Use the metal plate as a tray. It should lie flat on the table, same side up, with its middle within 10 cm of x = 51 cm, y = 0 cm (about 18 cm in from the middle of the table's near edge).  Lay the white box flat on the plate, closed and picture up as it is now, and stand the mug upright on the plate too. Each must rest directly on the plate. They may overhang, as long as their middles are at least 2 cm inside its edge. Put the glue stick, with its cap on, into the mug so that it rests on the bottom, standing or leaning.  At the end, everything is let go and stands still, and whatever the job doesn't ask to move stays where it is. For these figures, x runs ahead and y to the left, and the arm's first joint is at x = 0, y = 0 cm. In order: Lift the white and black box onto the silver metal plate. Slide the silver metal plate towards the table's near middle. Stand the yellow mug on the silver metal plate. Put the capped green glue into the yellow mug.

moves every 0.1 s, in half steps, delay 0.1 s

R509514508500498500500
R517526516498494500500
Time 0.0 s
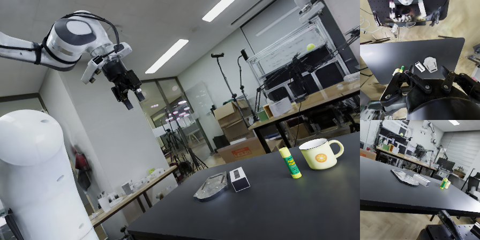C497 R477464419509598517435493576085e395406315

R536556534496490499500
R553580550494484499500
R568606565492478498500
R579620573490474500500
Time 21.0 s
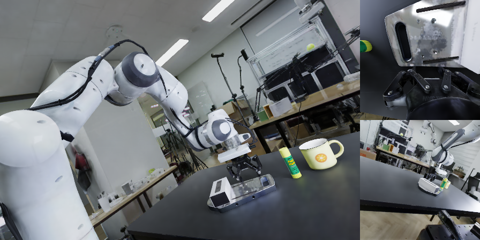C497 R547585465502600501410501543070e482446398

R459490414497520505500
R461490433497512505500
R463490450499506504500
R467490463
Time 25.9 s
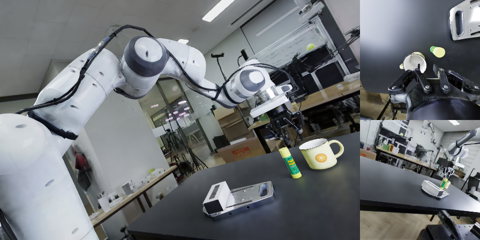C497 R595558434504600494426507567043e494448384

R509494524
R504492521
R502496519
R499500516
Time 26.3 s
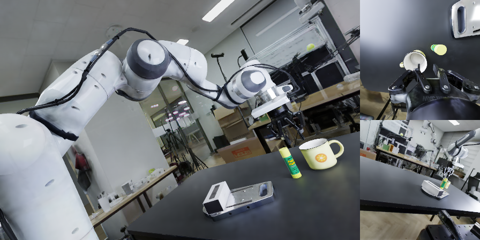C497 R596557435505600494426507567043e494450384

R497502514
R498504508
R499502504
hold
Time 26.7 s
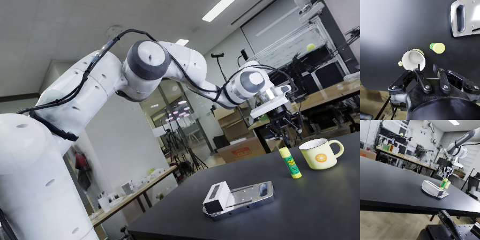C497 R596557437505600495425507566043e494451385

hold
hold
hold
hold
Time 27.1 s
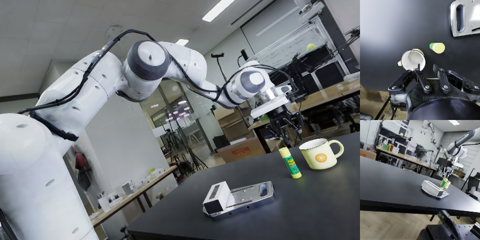C497 R596557437505600495425507566043e494451385

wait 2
R503512496
R504522493
R504540489500502498500
R506554489
R504554493
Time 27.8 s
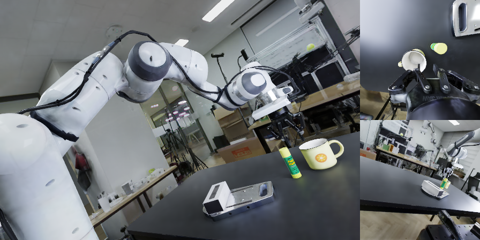C497 R596560436505600495425507566043e495452385

R503548496
R502528500
R504512501
R504502501
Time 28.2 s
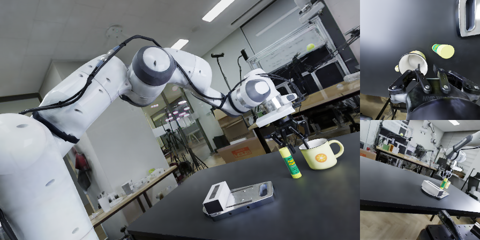C497 R596567435506600495425508566043e495455385

hold
R502500500
hold
R500502498500502500468
R500502498500502500468
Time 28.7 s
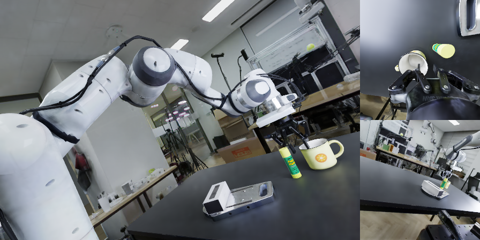C497 R596567435506600495425508566042e495456385

R500504500500502500461
R498504500500502500471
R498504502500502500481
R498502502500502500491
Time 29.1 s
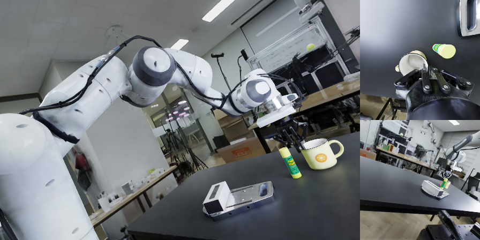C497 R597567435506600495426508566008e495456385

R496494501500500500494
R496486499500500502494
R496470499500500502494
R496454499
R496436499
R494418499
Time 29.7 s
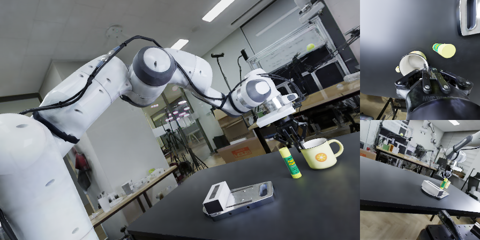C497 R597567435506600495426508567007e495455385

R491426496
R489440496
R485458493
R483472492
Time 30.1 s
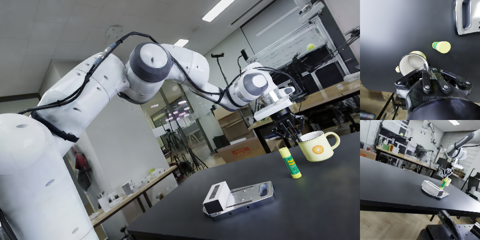C497 R598560436507600496426508567007e495453384

R483478492
R483478492
R485478493
R489480494
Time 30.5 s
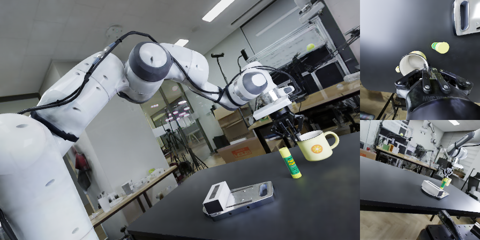C497 R597559436506600495426507567007e495452384

R491486494
R495494495
R499500496
R500504498
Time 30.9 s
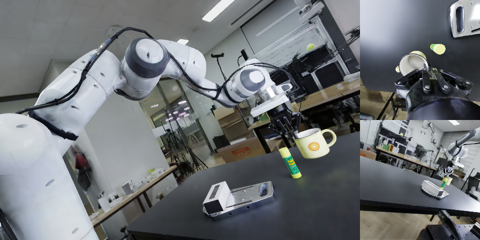C497 R596556435505600495426507567007e494449384

R504506499
R504504501
R506502501
R506502501
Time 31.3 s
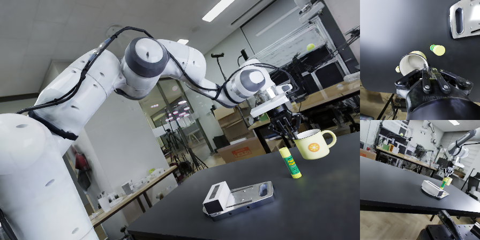C497 R595557435504600495426507567007e494449384

R506502501
R506502501
R506502501
R506502501
R505502503
R505502503
R504502503
R504502501
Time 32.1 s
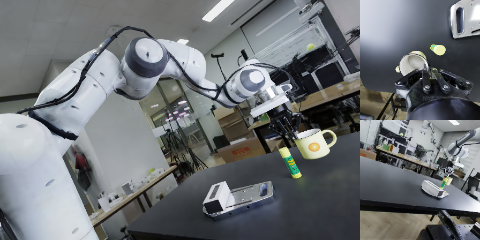C497 R596556435505600495426507567007e494449384

R504502501
R504502501
R502484500
R502466502
R498424502
R492386500
R472354498
R456334497
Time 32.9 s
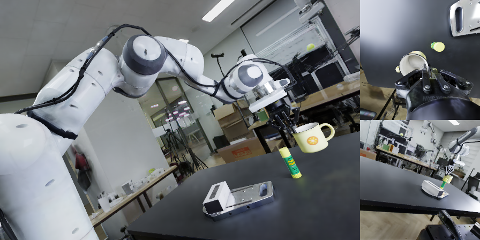C497 R598549436507600496426508567007e493445383

R417348495
R383370494
R344430492495500505494
R320480491495502505494
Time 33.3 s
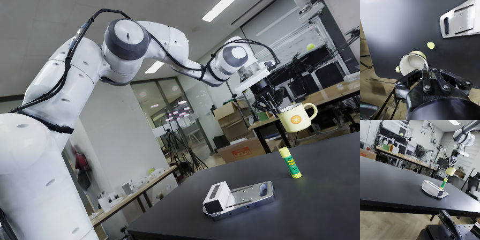C497 R592527438507600497425508566007e486432381

R311524488495504503494
R311546486498506502494
R314554480498506502494
R319550479498506502494
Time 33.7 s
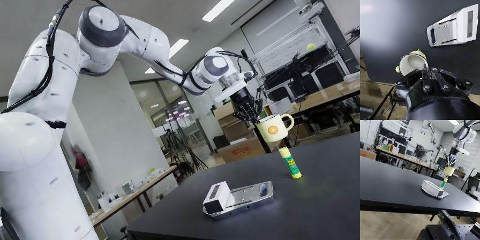C497 R570530441506600496424507565007e475419380

R323544478498506500494
R329540479500506500494
R335548480500508498494
R341554479500508498494
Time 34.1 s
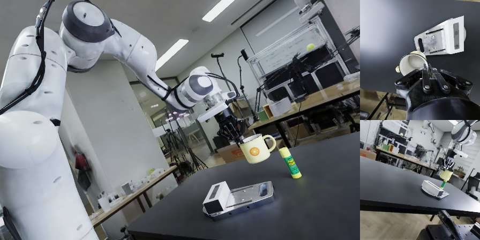C497 R546540442505600495424507564007e467412379

R366570478500508498494
R386580479500508498494
R425576478500508500494
R455572481498508500494
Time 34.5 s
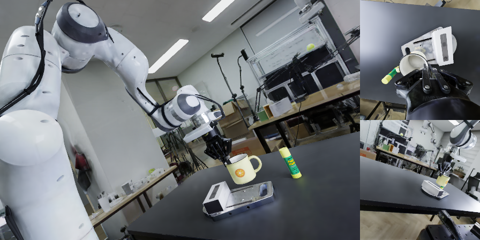C497 R527552442505600496424507564007e462411380

R481556484498508500494
R495542487498508498494
R500526490500508498494
R502514490498506498494
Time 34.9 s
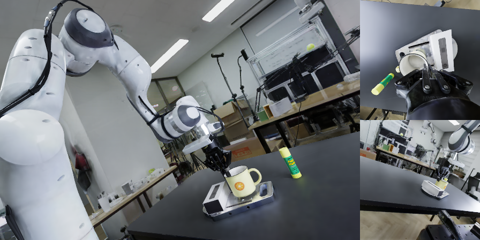C497 R523560441505600496424507564007e464413383

R502504490498506498494
R502500488498508498494
R502498488498508498494
R502498488498508498494
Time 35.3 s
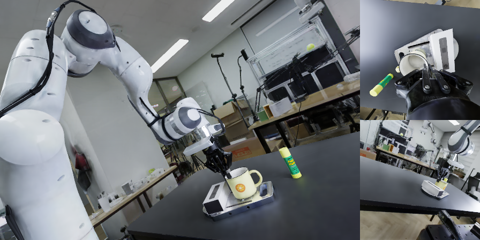C497 R523562441505600496424507564007e464414384

R502500488498508500494
R500500490498506500494
R498500491
R495500493
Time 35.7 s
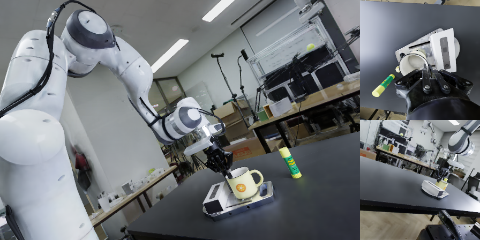C497 R523562441506600496425507566007e464414384

R495498497
R496498497
R496498497
R496498497
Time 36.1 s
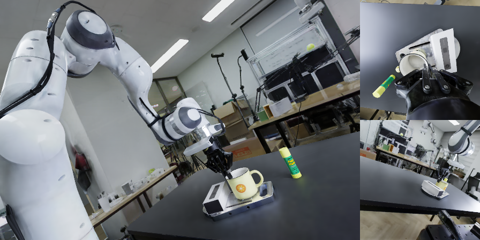C497 R523562440506600495426508567007e464414384

R496498497
R496498497
R496498497
R496498497
R498498498
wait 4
R500498500500500500522
R500498500500500500522
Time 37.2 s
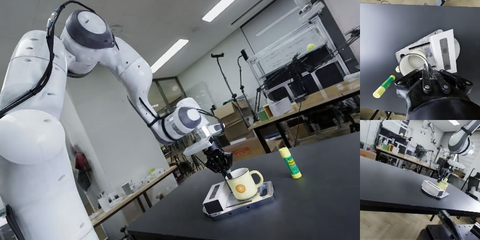C497 R523562440506600495426508567007e464413384

R498496500500500500520
R496500497500500500510
R495488495
R493474494
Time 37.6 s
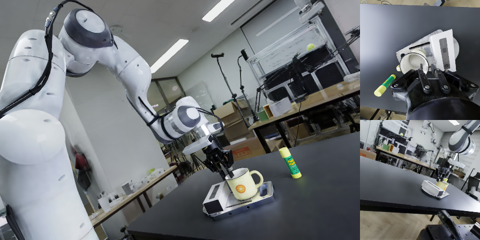C497 R523561440506600495426508567028e463412383

R507442493
R520414494
R568422489504500503508
R611438484505500505508
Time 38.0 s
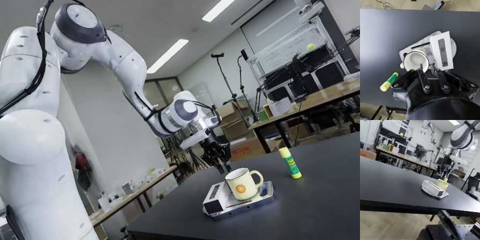C497 R524552439506600495426508567029e461410380

R651474482505500507513
R671506484505500507507
R675532491505500507512
R676548499507500507507
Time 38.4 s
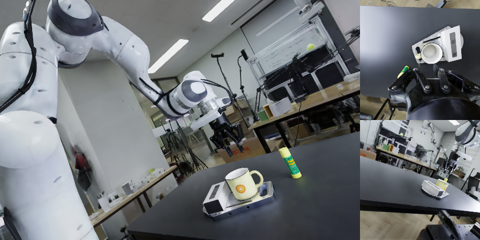C497 R543542434505600496427506568045e464409375

R673556505506500509511
R672558509506500509506
R655556511505500507508
R638556516505498505500
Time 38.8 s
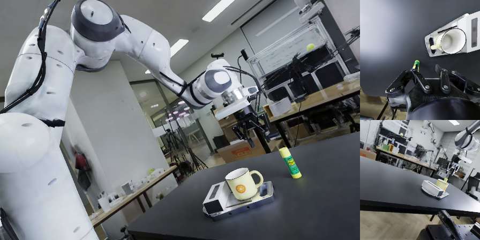C497 R566545430502600498428503569057e476418377

R596556522505498505500
R560556525505498505500
R534548525505498503500
R519540524505498503500
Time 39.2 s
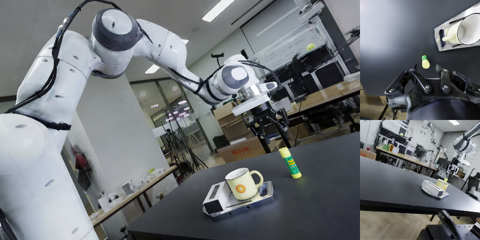C497 R578548429501600498428502569060e484427378

R514532521505498503500
R512528519
R513526517
R511528515
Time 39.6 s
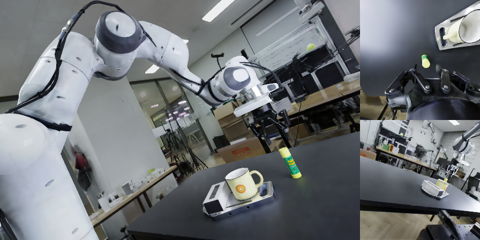C497 R579550430501600498427502569060e486429379

R512526513
R511520508
R507512504
R504502503
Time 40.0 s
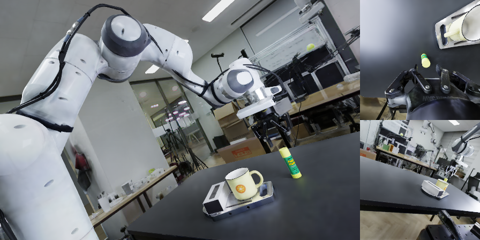C497 R580553432500600500427500568060e487432379

R500496502
R496492501
R494494499
R495496497
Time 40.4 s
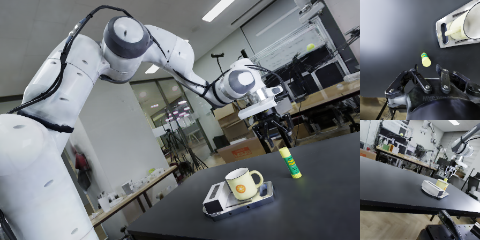C497 R581553432500600501427500568060e488433380

R495496495
R495496495
R495496495
R495496495
R495496495
R493506494
R493518494
R493538494
R495552497
R500564500
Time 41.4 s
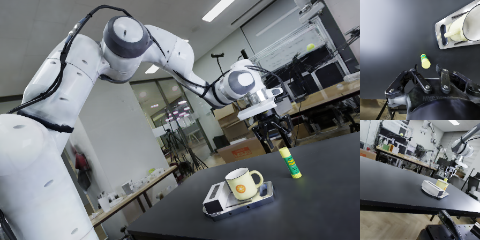C497 R579555431499600500427499568060e488434380

R505574503
R511568506
R513558507
R514540509
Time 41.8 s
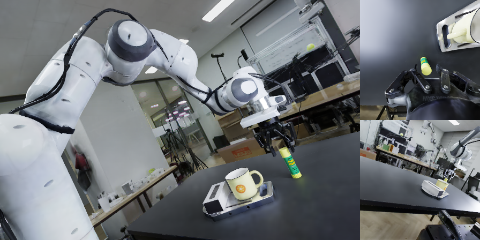C497 R578563430498600499427499568060e490436380

R516526510
R516516510
R516514511
R514514509501500496475
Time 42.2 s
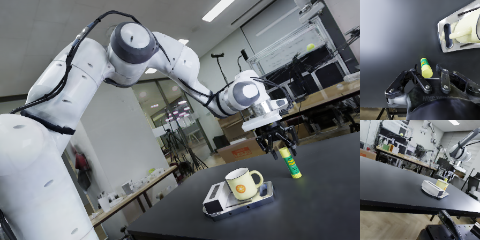C497 R578565431499600500427499568060e490438381

R511512506500500498475
R507510506500500498460
R504504503500500500460
R502502502500500500464
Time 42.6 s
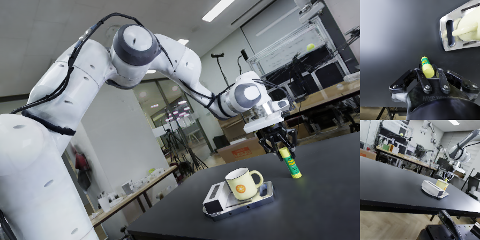C497 R580567431500600500427500568034e491439381

R498500500500500500470
R496490499500500500470
R495482497500500500470
R495466497
R493450496
R493432496
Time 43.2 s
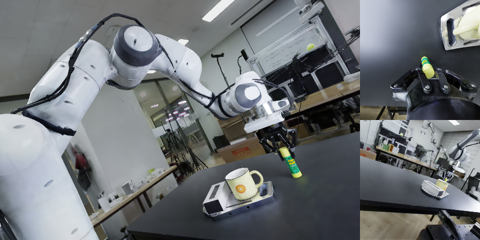C497 R580566432501600501427500568031e491439381

R489418494
R484432490
R480450490
R476470487
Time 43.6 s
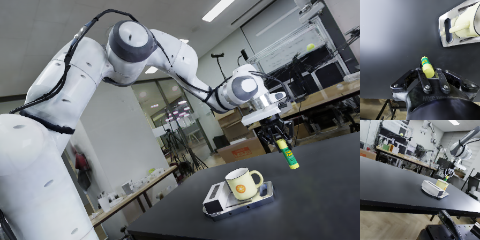C497 R582558433502600502427500568031e490436380

R477484485497500505490
R478490487
R484490490
R491492494
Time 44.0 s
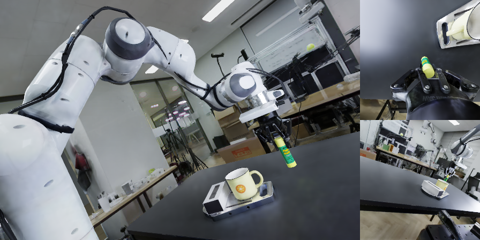C497 R580557432500600501427500568031e489434380

R495494497
hold
hold
R504502501
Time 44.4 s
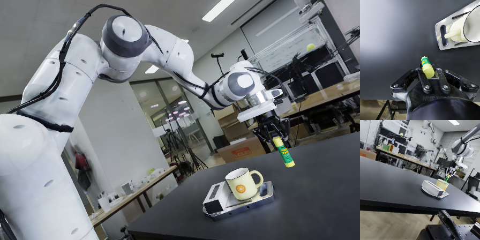C497 R579555431499600500427499568031e488432379

R504502501
R504502501
R504502501
R504502503
R504502503
R504502501
R504502501
R502484502
R500466502
R479432502
R457400501
R412392502
